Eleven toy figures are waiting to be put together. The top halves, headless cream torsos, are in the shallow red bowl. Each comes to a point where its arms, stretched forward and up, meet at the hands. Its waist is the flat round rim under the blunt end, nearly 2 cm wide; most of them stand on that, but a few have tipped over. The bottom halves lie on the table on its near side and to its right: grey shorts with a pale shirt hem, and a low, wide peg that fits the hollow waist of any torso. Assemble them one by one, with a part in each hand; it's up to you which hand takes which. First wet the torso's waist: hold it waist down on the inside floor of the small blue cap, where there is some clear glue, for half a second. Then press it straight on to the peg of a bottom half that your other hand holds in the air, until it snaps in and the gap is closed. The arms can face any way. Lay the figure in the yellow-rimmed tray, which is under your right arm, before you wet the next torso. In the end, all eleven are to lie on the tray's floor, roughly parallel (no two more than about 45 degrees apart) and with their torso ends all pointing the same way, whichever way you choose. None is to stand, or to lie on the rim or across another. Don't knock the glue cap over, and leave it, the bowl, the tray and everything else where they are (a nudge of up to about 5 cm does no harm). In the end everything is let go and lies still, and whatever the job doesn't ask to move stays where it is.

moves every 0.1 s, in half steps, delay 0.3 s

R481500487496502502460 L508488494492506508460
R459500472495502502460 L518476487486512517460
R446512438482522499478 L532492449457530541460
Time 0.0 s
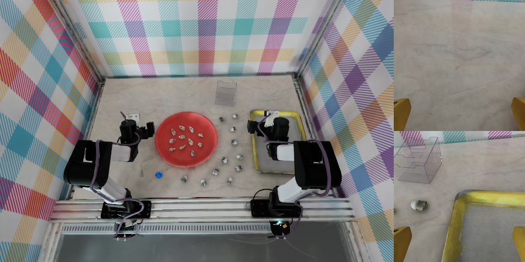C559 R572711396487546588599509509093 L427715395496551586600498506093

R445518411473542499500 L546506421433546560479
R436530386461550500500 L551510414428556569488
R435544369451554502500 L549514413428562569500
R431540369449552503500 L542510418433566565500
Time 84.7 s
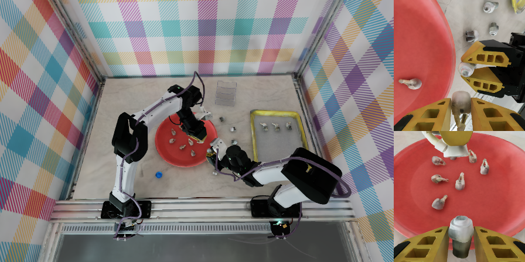C559 R509715356435548559567500574021 L502701361543582462563443447017

R482456513512496517490 L511490491494500492490
R483460512511498515490 L511490491494500492490
R487468510509500511490 L509492491495500493490
R490478507505500507490 L506494493496502495490
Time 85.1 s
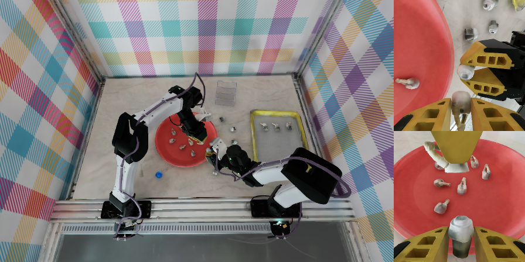C559 R508713357433545559566500575021 L502701361543582461563442448017

R493486503 L505496496
R495492502
R496494502
R498496501
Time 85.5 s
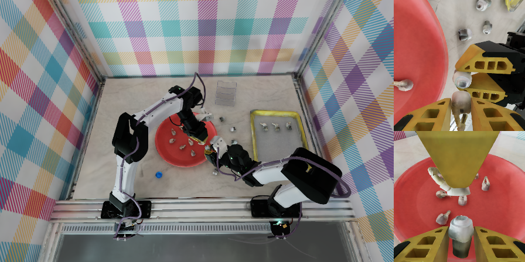C559 R506710358431540560566500575021 L503700360545579459561439449017

hold
hold
hold
hold
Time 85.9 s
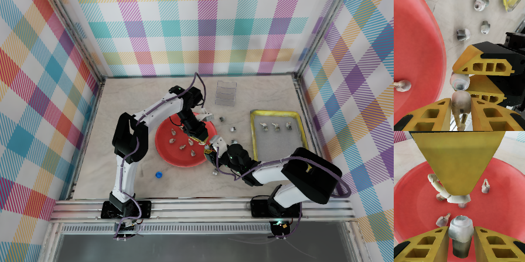C559 R506709358431539561566500575021 L504700360546579459561439449017

L497496499
hold
hold
hold
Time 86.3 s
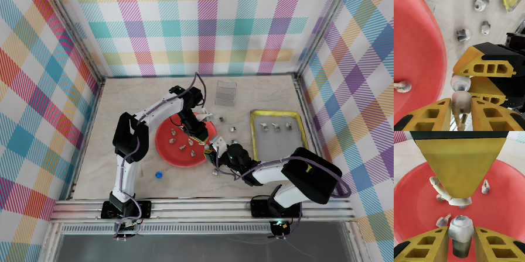C559 R506709358431539561566500575021 L504700360546579459560439449017

hold
hold
hold
hold
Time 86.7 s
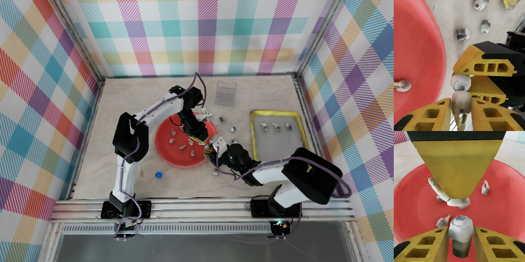C559 R506709358431538561566500575021 L504700359545579458560439449017

hold
hold
hold
R498496501 L501500502
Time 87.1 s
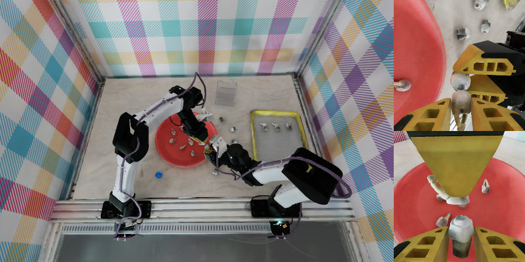C559 R506709358431539561566500575020 L504700359545579458560439449017

R495494504503500501490 L502500504
R493488505503500503490
R492486508
R491484509504500505490
R489482509504500505490
R487478510505500507490
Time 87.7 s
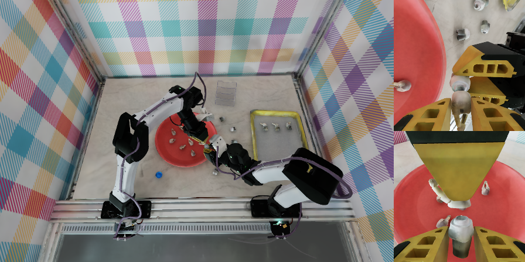C559 R505708359431538561566500575020 L504700360545579459560439449017

R484472514506500508490
R477442521514500516490 L500508496
R469412529523500527490 L503514492498502501490
R468402527526500530490 L504514489
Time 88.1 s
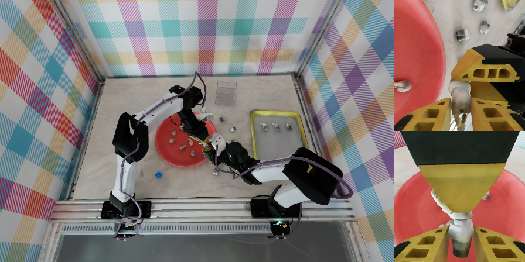C559 R504706360430537561566500575020 L504699360545579459560439449017

R469398525528500534490 L506516489496502500490
R471400524528500534490 L506516489
R472400526527500532490 L506516489
R486448513516500517490 L504510494
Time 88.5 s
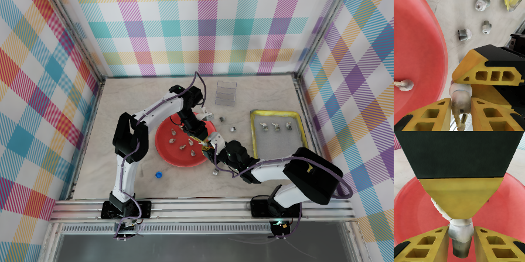C559 R504705360430537561566500575020 L503699360545580460561440448017

R500496500503500503490 L504502498498500496490
R500498500 L503502497
R502500499 L503502497
L503502497
L503502497
L503502497
L503502497
L503504497
L501504497
hold
R499496503
R499494503
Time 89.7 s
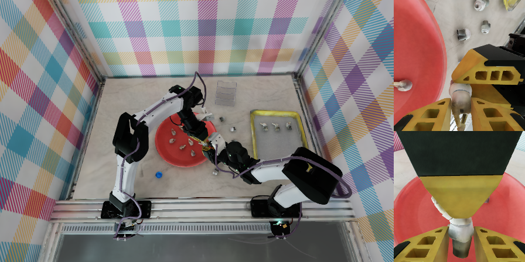C559 R504706360429536561566500575020 L504700360545579459560439449017

R499494503
R498494501
R499494503
R499492503
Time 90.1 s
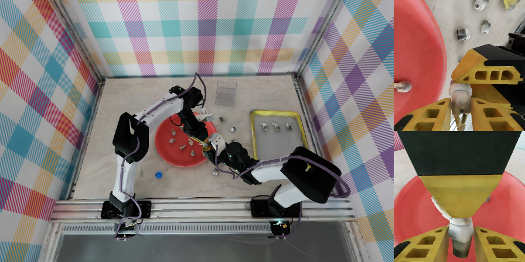C559 R504706360429535561566500576020 L504700360546579459560438449017

R499492503
R499494503
R499494503
R499494503
R498494501
R498494501
R499494503
R499494503
R499494503
R498494501
R499494503
R499494503
R498494501 L501498502500500500528
R498494501 L501498502500500500528
L501498502500500500522
R504516498492500492490
R505524496491500489490
R505524496491500489490
R506526493491500491490
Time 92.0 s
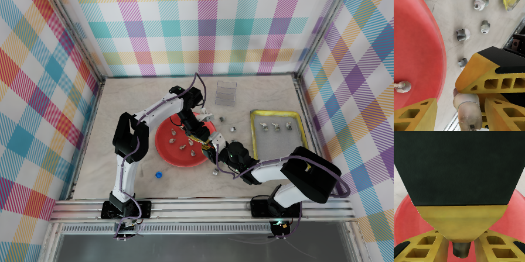C559 R503702361428529563566500576020 L504700360546579458560438449044

R508524494491500491490
R519536489492500492490 L491480509501498502500
R532548484493502494490 L481464517
R575552486482504493490 L471476528497480519500
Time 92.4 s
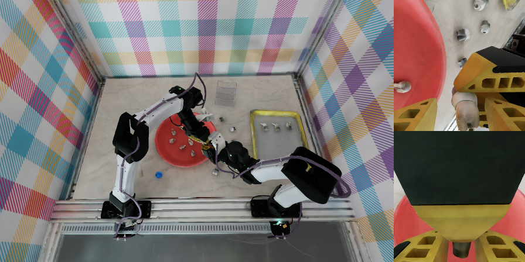C559 R503703361428532562566500575020 L504700360546579458560438449044

R616554495472506491490 L458500534495460537500
R657572479440510483490 L450536540489428559500
R671604442409506472490 L448554549487402574500
R672612439405508468490 L455558551492392571489
